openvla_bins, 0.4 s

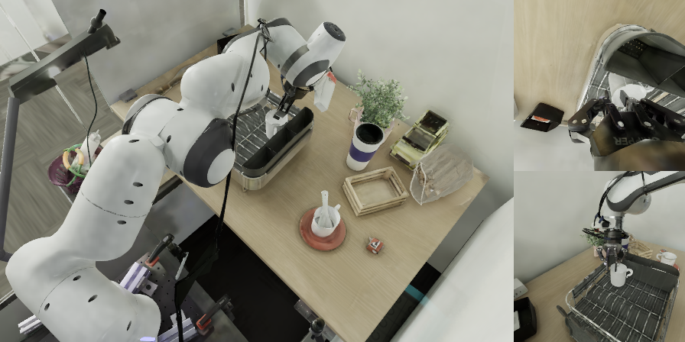R 73 -193 1100, -34 43 84, -33 78 -53, 33. Camera 1168, 0 -53 -85

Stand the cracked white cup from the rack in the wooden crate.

128 131 132 129 127 129 95
